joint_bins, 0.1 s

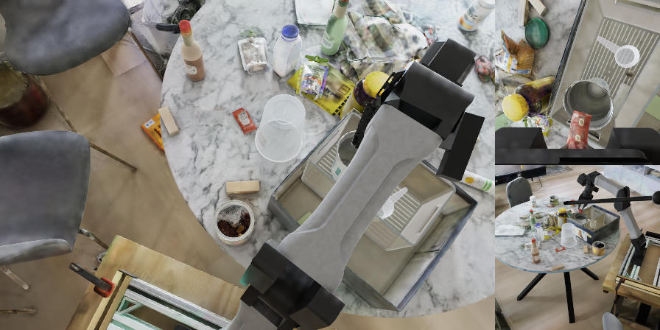R joints -15 126 139 -83 2 75, 466 -87 210, 32 -12 -94, -95 -1 -32, 22. Camera 143 -5 749, 32 14 -94, 39 -92 0

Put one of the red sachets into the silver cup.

126 129 128 127 127 128 63
